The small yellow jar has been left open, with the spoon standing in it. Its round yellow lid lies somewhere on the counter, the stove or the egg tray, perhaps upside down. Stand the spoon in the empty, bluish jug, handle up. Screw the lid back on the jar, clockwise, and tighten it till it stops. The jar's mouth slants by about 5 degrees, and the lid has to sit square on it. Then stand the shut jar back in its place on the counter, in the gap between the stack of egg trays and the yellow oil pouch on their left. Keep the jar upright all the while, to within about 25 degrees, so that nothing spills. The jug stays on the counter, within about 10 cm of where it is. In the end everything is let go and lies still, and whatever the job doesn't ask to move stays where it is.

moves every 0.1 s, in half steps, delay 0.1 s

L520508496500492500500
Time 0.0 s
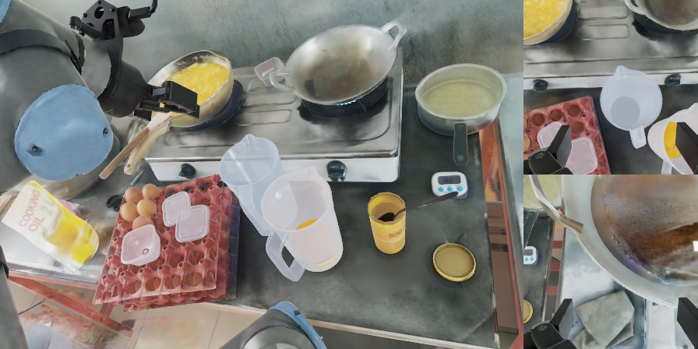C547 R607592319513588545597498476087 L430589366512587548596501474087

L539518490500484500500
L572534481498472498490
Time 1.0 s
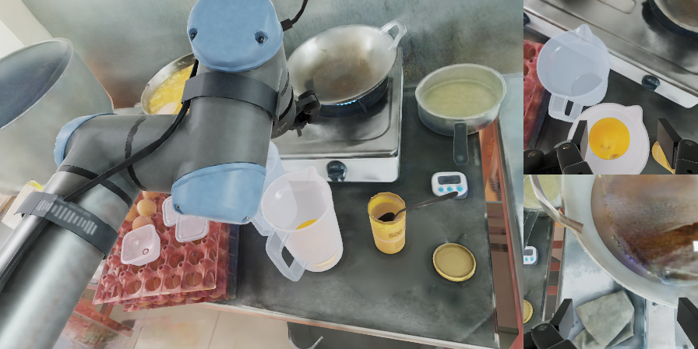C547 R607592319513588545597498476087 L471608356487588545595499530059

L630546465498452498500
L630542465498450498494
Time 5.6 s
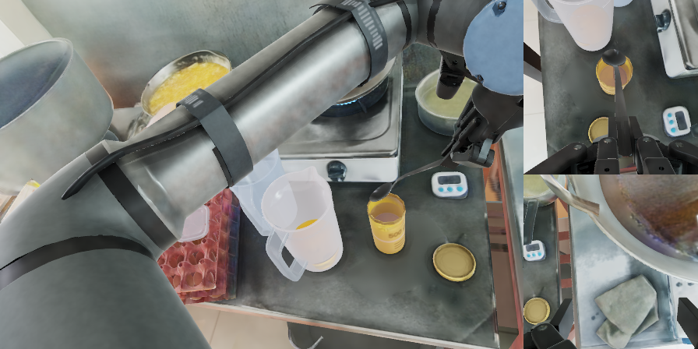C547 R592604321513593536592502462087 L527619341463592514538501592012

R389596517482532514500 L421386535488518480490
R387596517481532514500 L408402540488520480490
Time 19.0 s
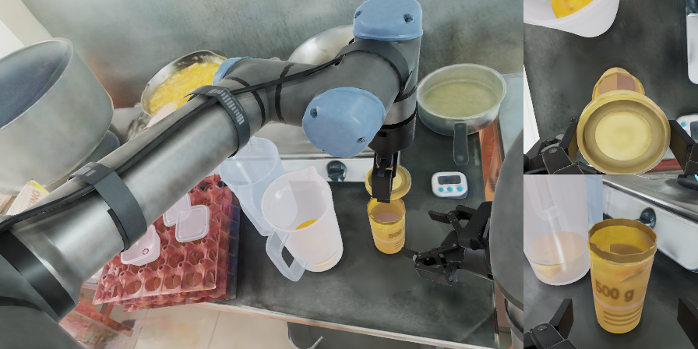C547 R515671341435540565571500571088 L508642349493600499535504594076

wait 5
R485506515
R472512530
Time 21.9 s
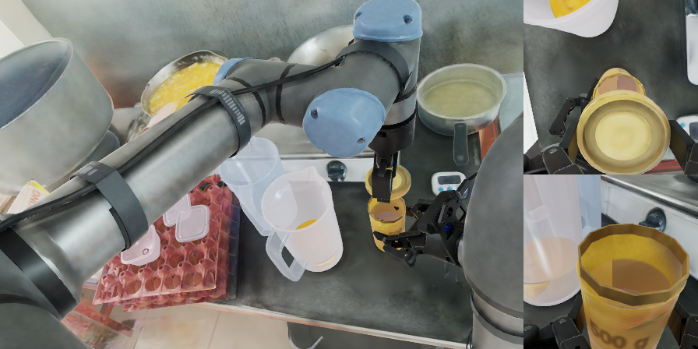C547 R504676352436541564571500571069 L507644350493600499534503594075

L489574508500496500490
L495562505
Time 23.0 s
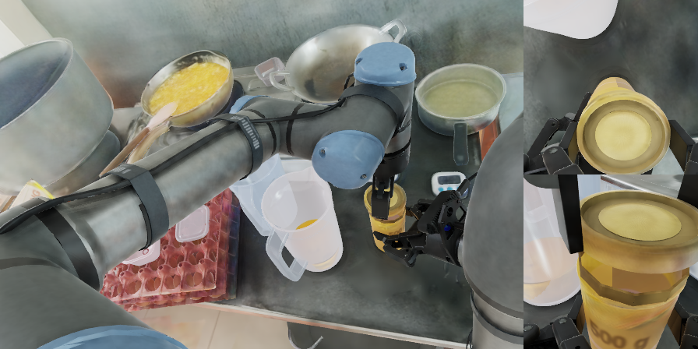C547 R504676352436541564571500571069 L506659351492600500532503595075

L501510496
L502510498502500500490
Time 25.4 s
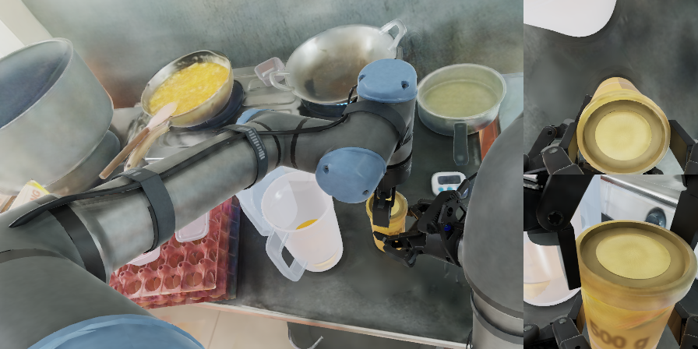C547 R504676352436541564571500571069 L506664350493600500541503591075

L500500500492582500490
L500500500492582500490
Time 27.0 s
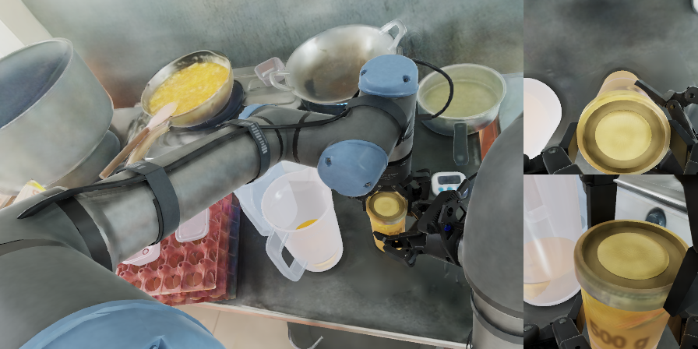C547 R504676352436541564571500571069 L506664350492600498597507478075

L500502500498516500490
L500500500500500500490
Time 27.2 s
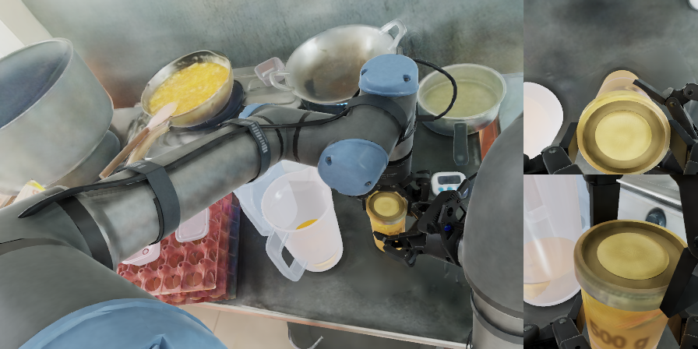C547 R504676352436541564571500571069 L506664350492600498596507473075

L500500500500500500490
L500498500
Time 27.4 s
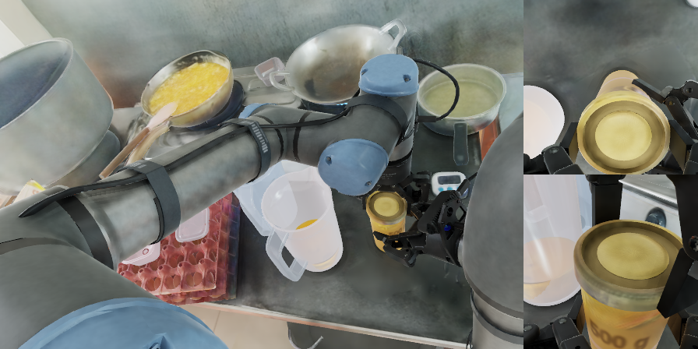C547 R504676352436541564571500571069 L506664350492600498596507472075

hold
hold
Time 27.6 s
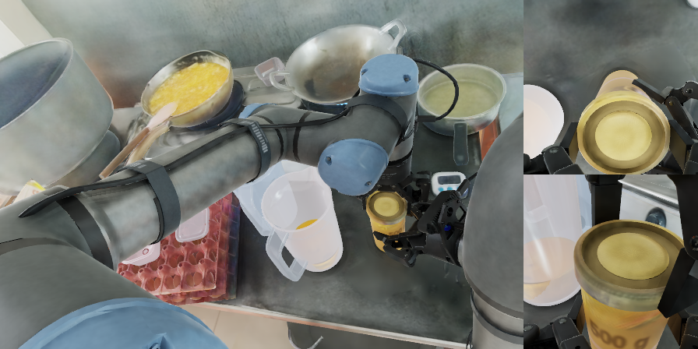C547 R504676352436541564571500571069 L506664350492600497596507472075

L500498500500508500490
L500498500498516500490
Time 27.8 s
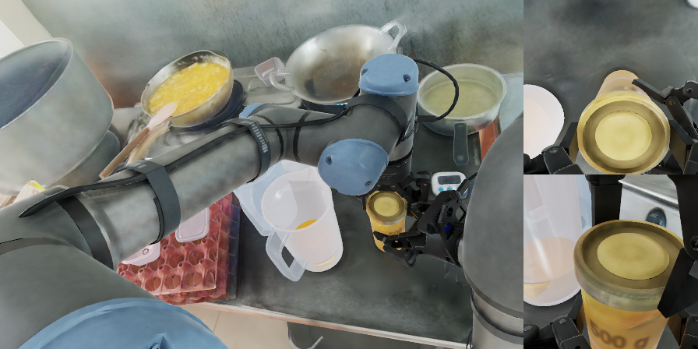C547 R504676352436541564571500571069 L506664350492600497595507471075

L500498500500514500490
L500498500500508500490
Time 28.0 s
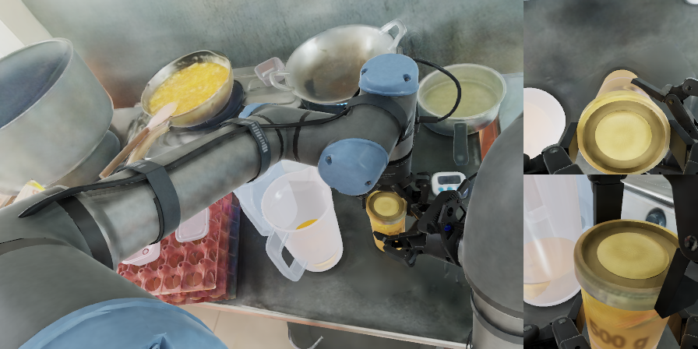C547 R504676352436541564571500571069 L506664350492600497594507466075

hold
hold
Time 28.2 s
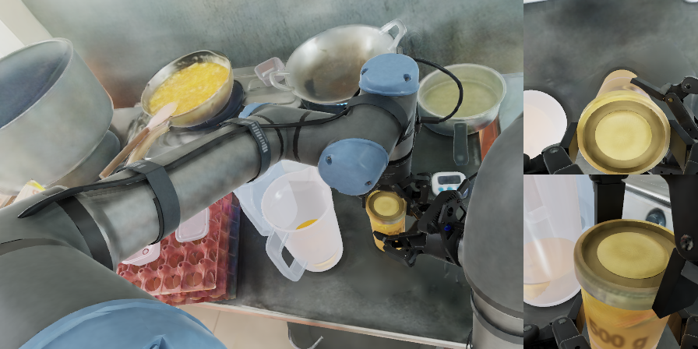C547 R504676352436541565571500571069 L506664350492600498593507465075

hold
R500500500500500500519
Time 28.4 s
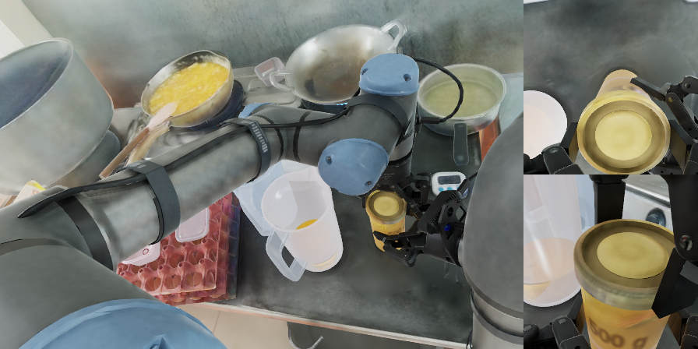C547 R504676352436541565571500571069 L506664350492600498593507465075

R500500500500500500519
R500500500500500500519
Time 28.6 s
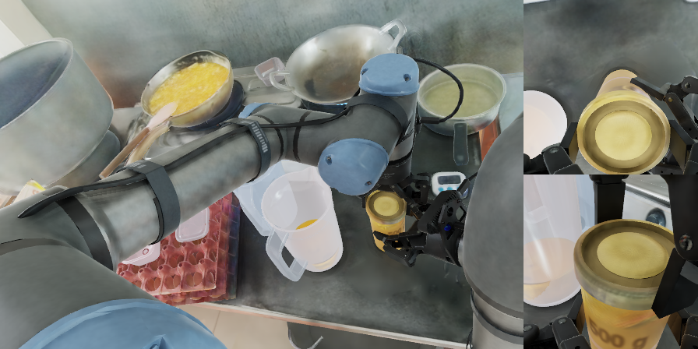C547 R504676352436541564571500571073 L506664350492600498593507465075

R500500500500500500511
hold
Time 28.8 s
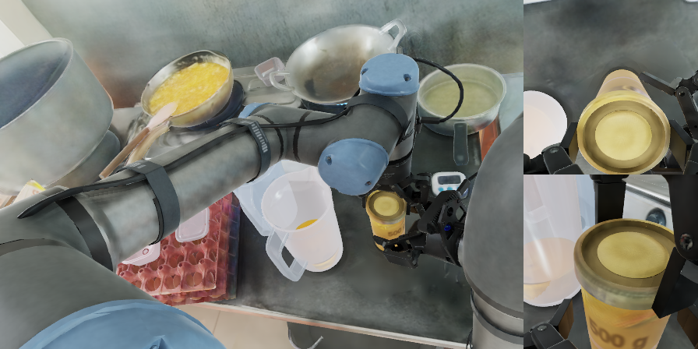C547 R504676352436541564571500571088 L506664350492600498593507464075

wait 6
R514494487
R527490474
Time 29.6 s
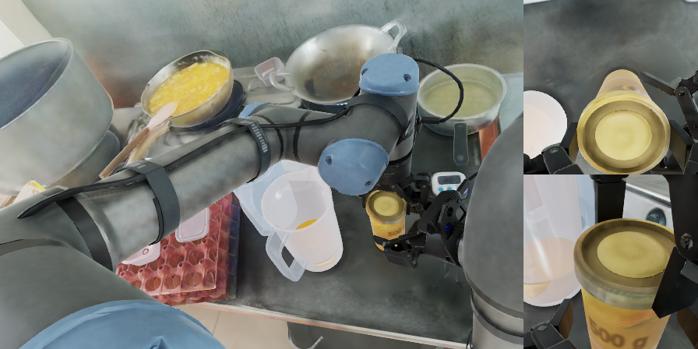C547 R504676352436541564571500571088 L506664350492600498593507464075

R547480453 L500480500
R556476447 L500460500
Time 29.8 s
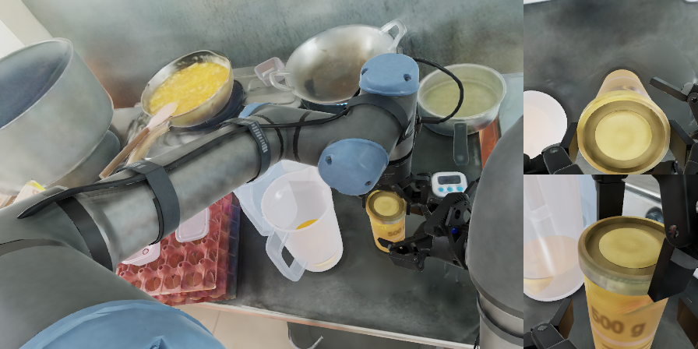C547 R507675349436541564571500571088 L506664350492600498593507464075

R560462447 L500422500
R558452455 L500400500
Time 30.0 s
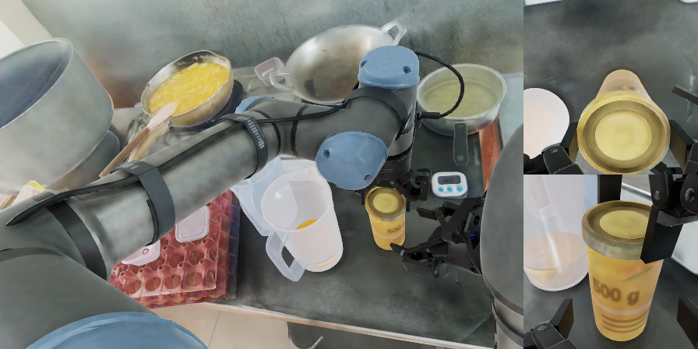C547 R512672344436541564571500571088 L506659350492600498593507464075

R553434469 L500376502
R551430479 L500372502
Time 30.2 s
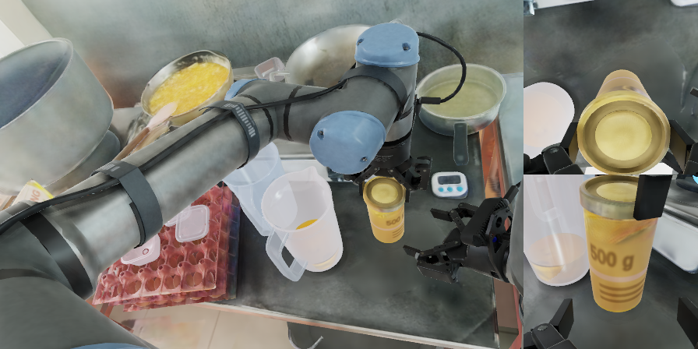C547 R517668340435541564571500571088 L506650350492600498593507464075

R541432489 L500368502
R533444491 L500368502
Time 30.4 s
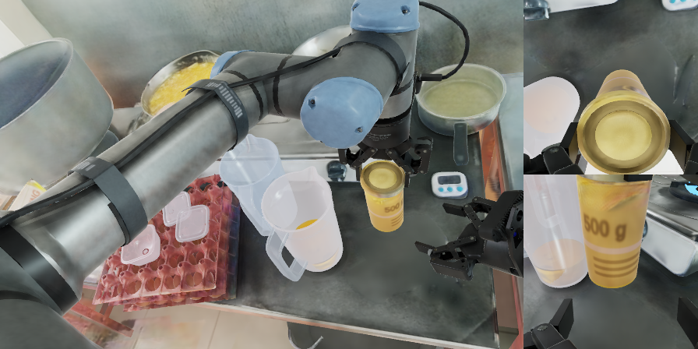C547 R522661338435541564571500571088 L506638350492600498593507464075

R517468494 L500368502
R507488496 L498368500
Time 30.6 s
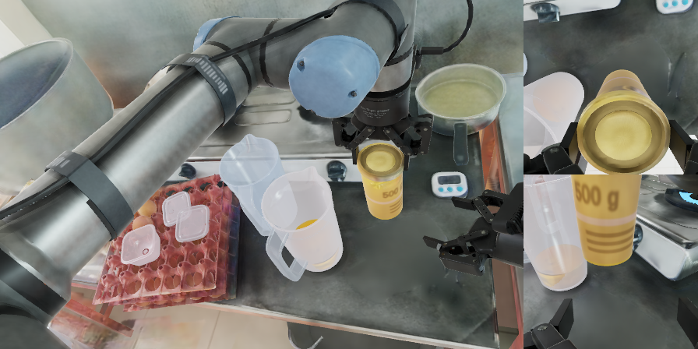C547 R524656337435541564571500571088 L506626350492600498593507464075

R502502500 L486368501500496500490
L472368504
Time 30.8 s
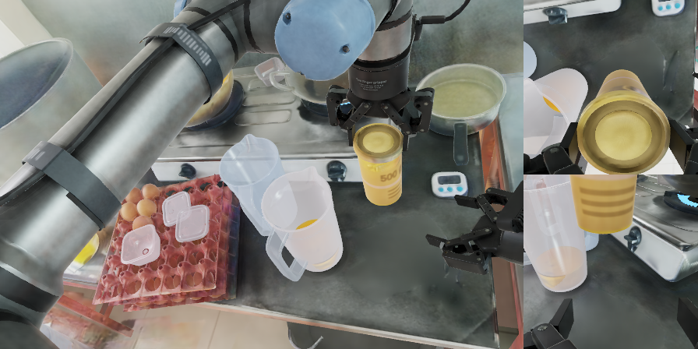C547 R525655337435541564571500571088 L506614350492600498593507465075

L438382509500490500490
L415398512500488500490
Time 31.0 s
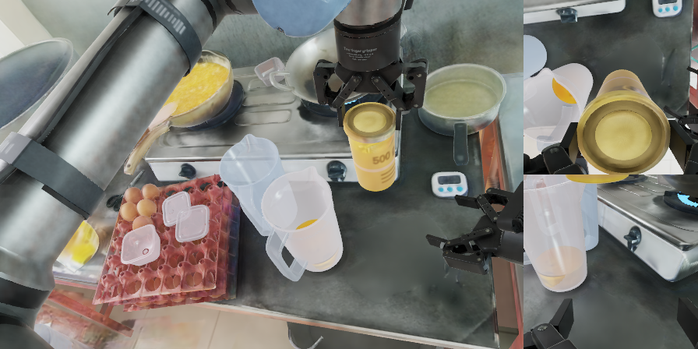C547 R525655337435541564571500571088 L503602350492600497594507466075

L382430514500484500490
L371450517500482500490
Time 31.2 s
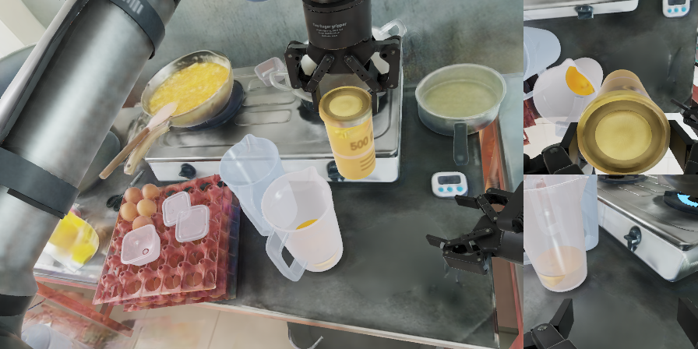C547 R525655337435541564571500571088 L494594351492600497595507470075

L355474518500480500490
L355482518500480500490
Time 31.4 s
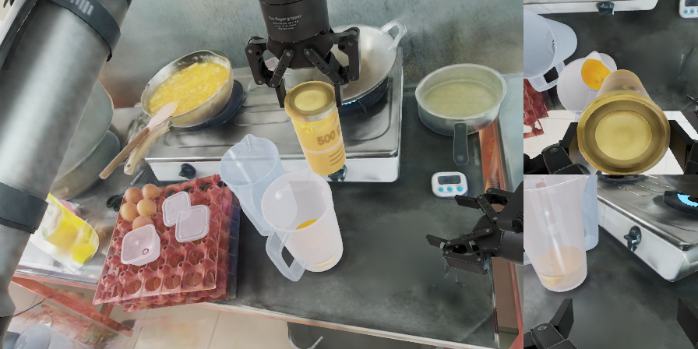C547 R525656337435541564571500571088 L482589353492600497597507476075

L352488517500480500490
L354488516500480500490
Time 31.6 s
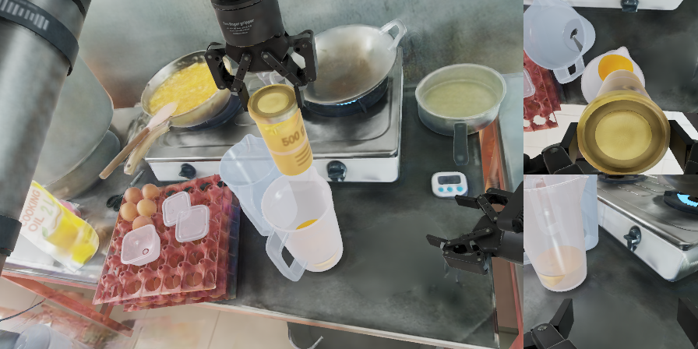C547 R525656337436541564571500571088 L469588354492600496598507482075

L352488517500480500490
L352490517500480500490
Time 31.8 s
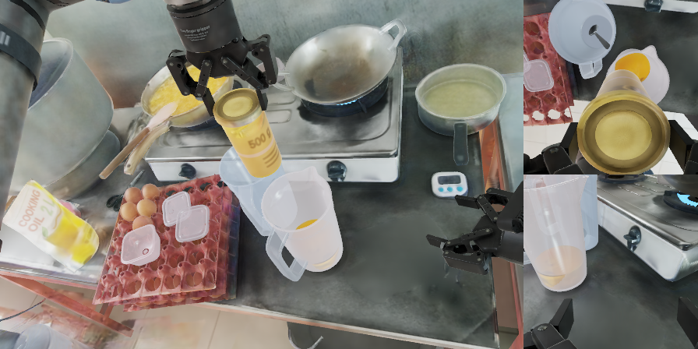C547 R525656337436541564571500571088 L456587356493600496599507488075

L352490517500480500490
L354490516500480500490
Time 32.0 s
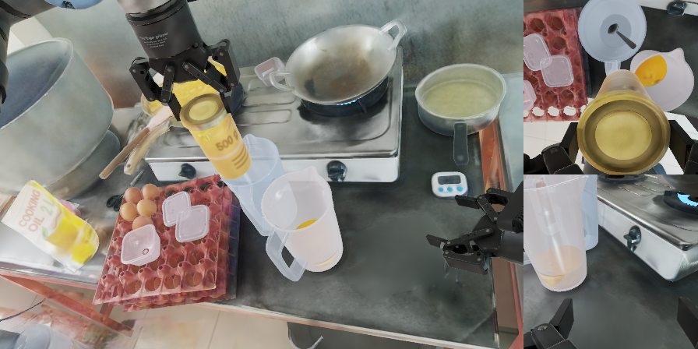C547 R525656337436541564571500571088 L442586357493600495600507495075

L352490517500480500490
L353490518500480500490
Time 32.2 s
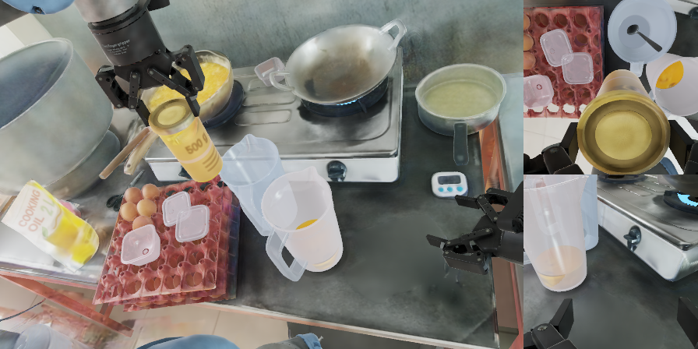C547 R525656337436541564571500571088 L429585359493600495600507501075

L351492519500480500490
L353494520500482500490
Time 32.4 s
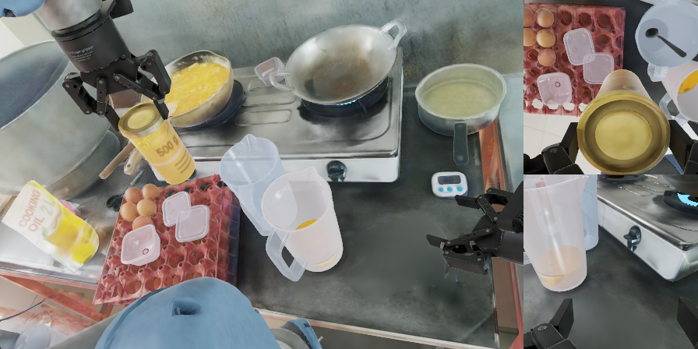C547 R525656337436541564571500571088 L416584360494600494599507507075

L353494520500482500490
L352496523500482500490
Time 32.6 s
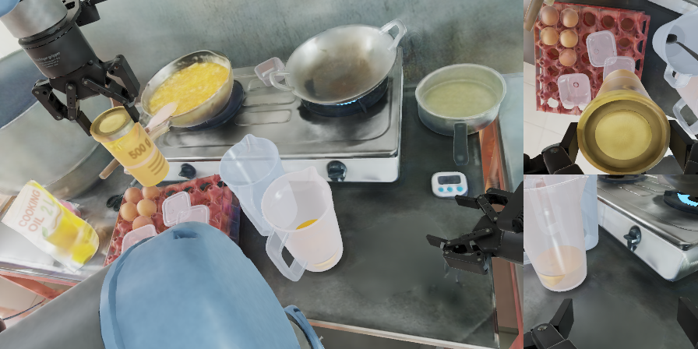C547 R525656337436541564571500571088 L403583362494600494599507513075

L350500523500480500490
L352502523500482500490
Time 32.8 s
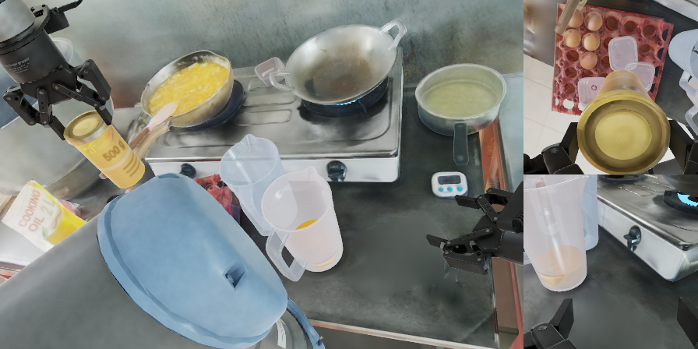C547 R525656337436541564571500571088 L389583364494600494598507519075

L352506525500482500490
L352506527500484500490
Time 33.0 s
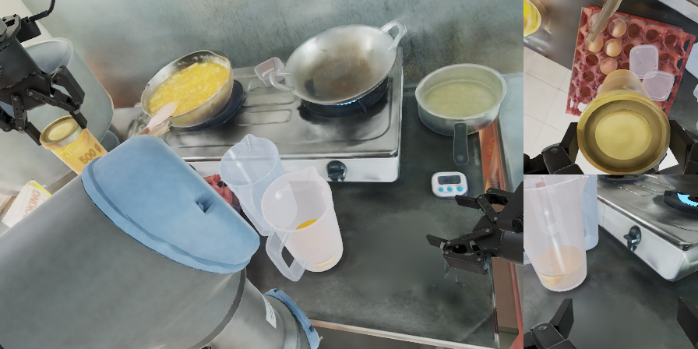C547 R525656337436541564571500571088 L376583366495600493597507525075

L350512527500484500490
L352512527500484500490
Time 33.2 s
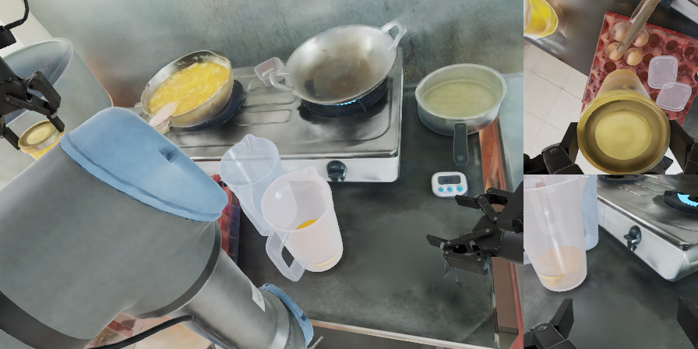C547 R525656337436541564571500571088 L363584368495600493595507530075

L360514525500484500490
L370512523500486500490
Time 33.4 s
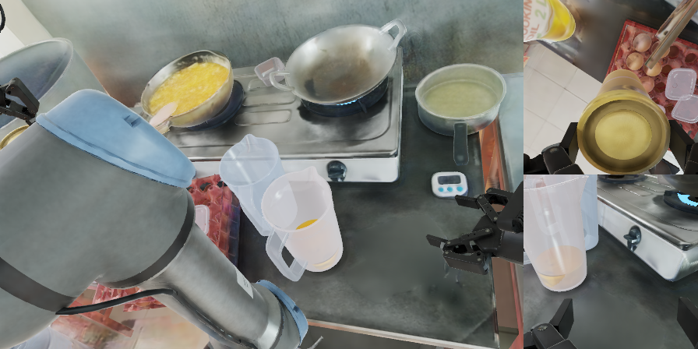C547 R525656337436541564571500571088 L350585370495600493594507534075

L398510519500488500490
L419508515500492500490
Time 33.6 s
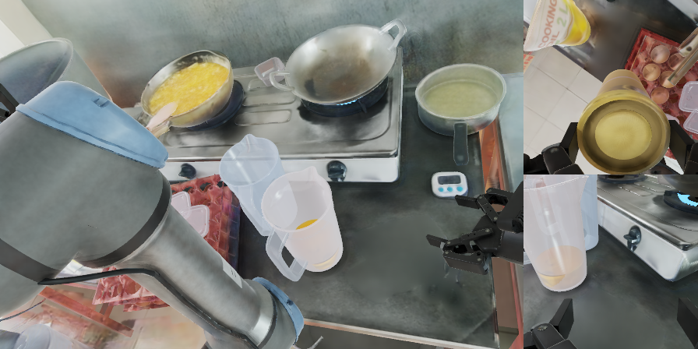C547 R525656337436541564571500571088 L339586372496600493592507538075

L459504509
L482504502
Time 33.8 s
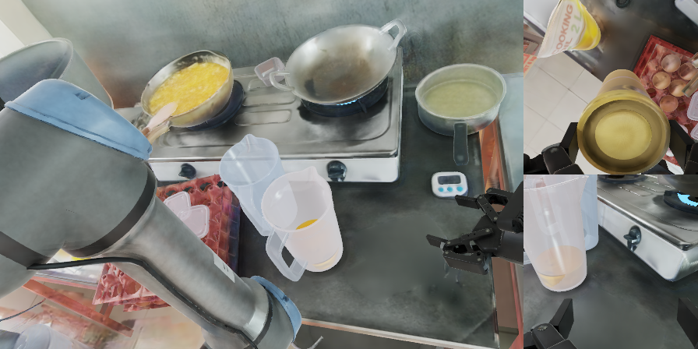C547 R525656337436541564571500571088 L332586374496600493591507541075

hold
hold
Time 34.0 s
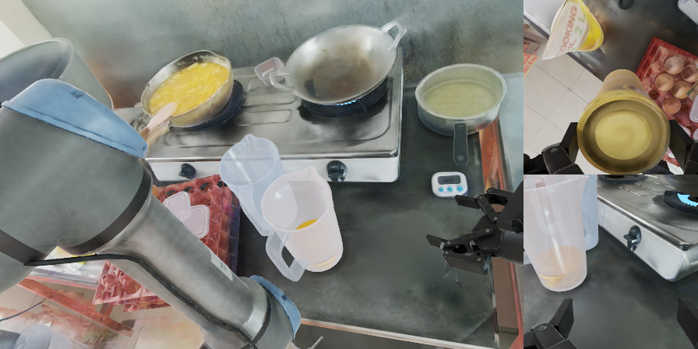C547 R525656337436541564571500571088 L331586374496600492591507541075

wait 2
L498524509
L495550515
L494590528
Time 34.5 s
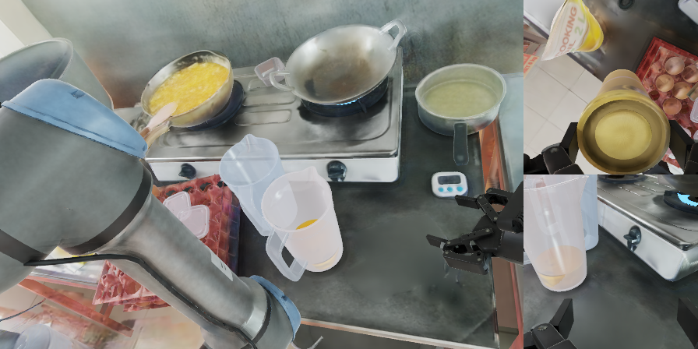C547 R525656337436541564571500571088 L331589374496600493591507541075

L493614534
L493638536
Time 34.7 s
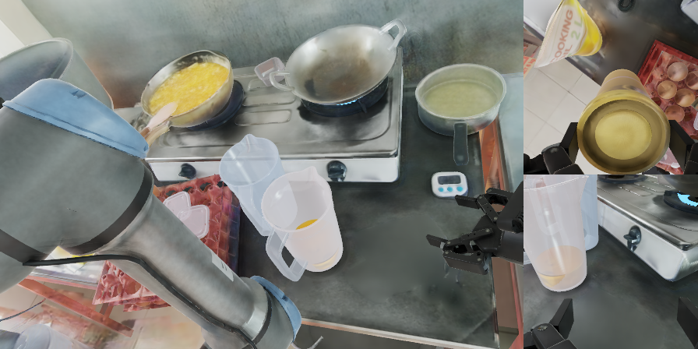C547 R525656337436541564571500571088 L330597377496600493591507541075

L494644532
L496646521
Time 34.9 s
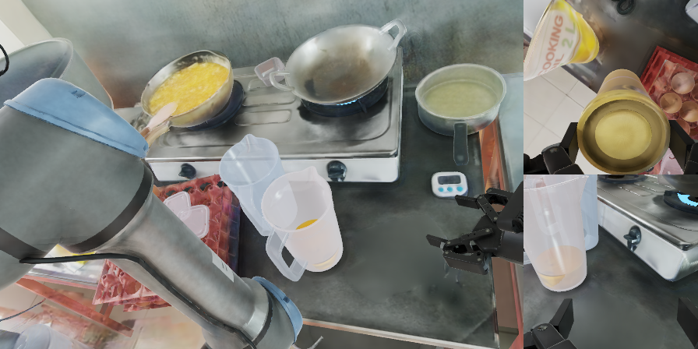C547 R525656337436541564571500571088 L330609380496600493591507541075

L499642513
L501640504
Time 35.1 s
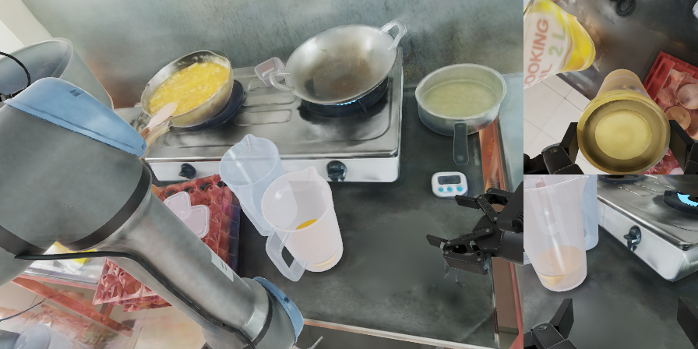C547 R525656337436541564571500571088 L329622382496600493591507541075

L500640502
L500634500
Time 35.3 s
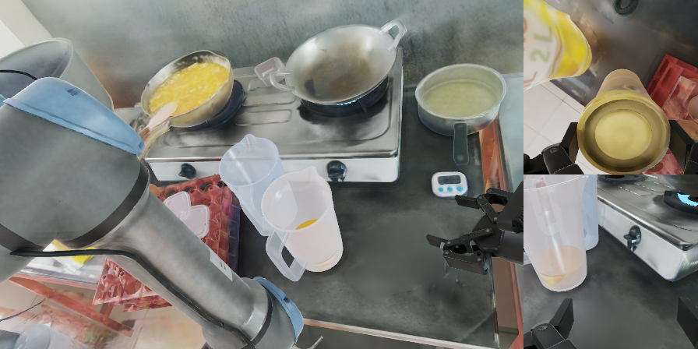C547 R525656337436541564571500571088 L329634382496600493591507541075

L500630500
L502604500
